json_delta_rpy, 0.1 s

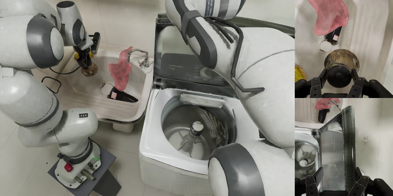R 570 112 812, 38 21 -90, 83 34 44, 73. L 369 581 491, 0 1 -100, -87 -50 0, 59. Camera -61 -96 1282, 45 29 -84, 55 -84 0

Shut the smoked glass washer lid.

{"right": {"position": {"x": -9.2, "y": -3.6, "z": 2.2}, "rotation": {"roll": -0.5, "pitch": 1.4, "yaw": -0.3}, "grip": 0.67}, "left": {"position": {"x": -0.8, "y": -11.2, "z": 9.4}, "grip": 0.21}}
